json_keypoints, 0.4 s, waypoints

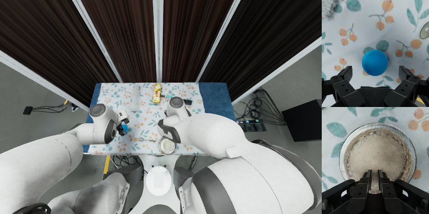R 447 -99 43, 4 -2 -100, -53 -85 0, 13. L 357 250 85, 0 0 -100, -83 -56 0, 85. Camera 192 -28 881, 38 2 -92, 6 -100 0
{"right": {"points": [442.4, -96.2, 162.9, 455.8, -84.9, 43.1, 438.6, -112.6, 43.0]}, "left": {"points": [357.1, 251.0, 205.1, 313.2, 221.4, 85.4, 400.3, 279.6, 84.9]}}

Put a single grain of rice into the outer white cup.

{"right": {"points": [437.8, -92.8, 164.0, 451.3, -81.5, 44.2, 434.1, -109.2, 44.1]}, "left": {"points": [356.3, 252.2, 204.5, 313.6, 222.0, 84.5, 400.6, 279.9, 84.5]}}
